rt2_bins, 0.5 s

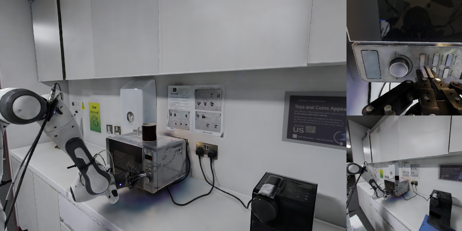R 619 -50 127, 96 -27 -2, 2 -1 100, 2. Camera -102 -756 579, 81 57 -14, 58 -82 0

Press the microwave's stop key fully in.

0 128 128 128 128 128 128 250
